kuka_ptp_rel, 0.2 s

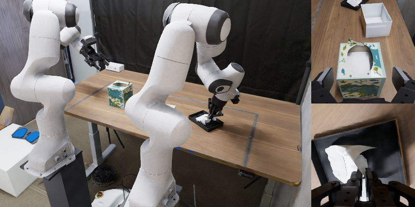R joints -22 20 11 -132 36 152 -44, 538 -313 64, 16 31 -94, -67 -66 -33, 5. L joints 16 24 18 -103 -49 85 95, 534 365 234, -2 -82 -57, -100 2 1, 74. Camera -606 -544 764, 79 38 -48, 44 -90 0

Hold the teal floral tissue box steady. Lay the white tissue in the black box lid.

R: PTP_REL {A1 -1.41, A2 0.69, A3 0.62, A4 -0.10, A5 1.42, A6 0.38, A7 -2.04}
R: GRIP(0.0)
L: GRIP(74.2)
